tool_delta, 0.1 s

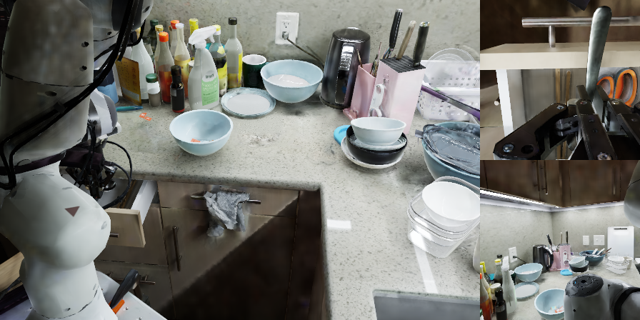R -386 774 886, -2 100 -8, -99 -1 11, 9. Camera 766, 0 60 80, 100 0 0

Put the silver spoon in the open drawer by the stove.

R475506510500493500491
